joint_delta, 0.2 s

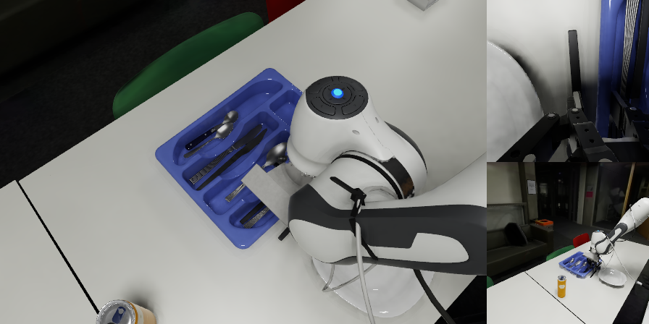R joints 0 31 1 -118 0 149 90, 590 9 42, 0 0 -100, 100 3 0, 32. Camera 463 258 728, 34 -29 -89, -66 -76 0

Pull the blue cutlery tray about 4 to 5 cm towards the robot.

R499479501514501464496501
